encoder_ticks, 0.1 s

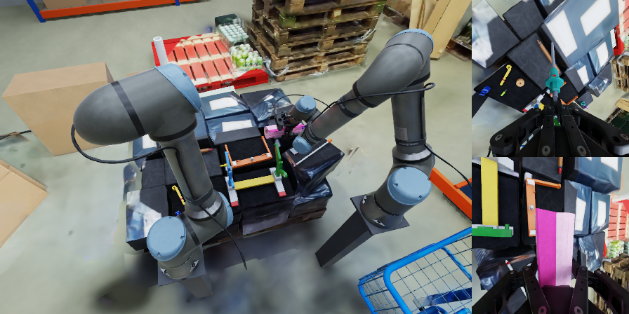R joints -51 -122 -125 -1 79 -57, 556 -186 220, 41 10 -90, 91 5 42, 69. L joints -68 -106 -113 -54 65 -30, 564 364 340, 14 -40 -90, 78 -52 35, 9. Camera -264 245 1146, 59 -12 -79, -22 -98 -1
1466,662,620,2032,2944,1400,69,1279,841,759,1431,2785,1706,9

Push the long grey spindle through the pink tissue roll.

1466,662,620,2032,2944,1400,69,1272,854,747,1442,2783,1826,0
